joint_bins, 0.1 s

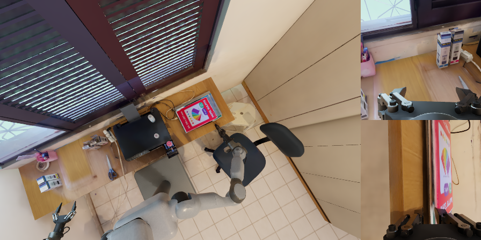R joints 67 -33 -126 57 -42 43 32, 319 -707 31, 93 9 -36, 36 -1 93, 22. L joints 133 -49 -113 -122 -51 35 48, 296 467 284, 77 -27 -58, -34 -94 -1, 89. Camera 260 -339 1463, 16 -8 -98, -45 -89 0

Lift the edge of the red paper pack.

132 133 117 125 133 125 131 61 128 128 128 128 128 128 128 255
